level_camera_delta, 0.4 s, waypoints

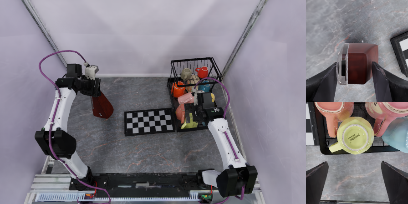R 235 801 398, -1 85 53, 99 -4 10, 87. L -329 754 537, 22 80 57, 95 -4 -30, 53. Camera 981, 0 85 53, 100 0 0

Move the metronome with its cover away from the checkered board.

R500500500 L442473554517493499483
